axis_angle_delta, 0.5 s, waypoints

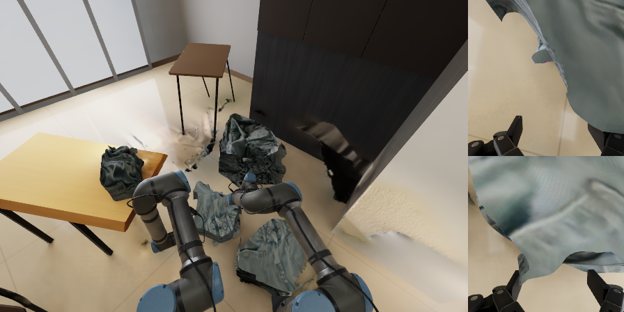R 735 -26 137, -11 25 -96, 71 70 10, 88. L 552 320 148, 30 0 -95, -47 -87 -15, 88. Camera -93 23 1515, 70 0 -72, 3 -100 3

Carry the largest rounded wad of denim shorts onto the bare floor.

right position: 1.1 0.8 -0.4; rotation: -0.15 0.23 0.96 2.7; gripper: 8.8
left position: -0.6 -0.6 -0.1; rotation: -0.28 0.14 0.95 1.6
